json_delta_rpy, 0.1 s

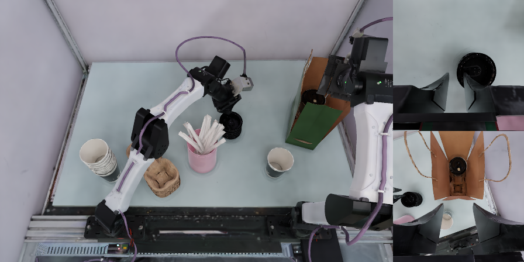R 311 -366 355, 69 -24 -68, -32 -95 0, 60. L 435 -91 98, 13 -61 -78, -98 -22 2, 30. Camera -171 7 957, 50 3 -86, 1 -100 -3

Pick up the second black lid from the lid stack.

{"left": {"position": {"x": -0.6, "y": 0.6, "z": -3.0}, "rotation": {"roll": 0.1, "pitch": 0.1, "yaw": 0.0}, "grip": 0.37}}
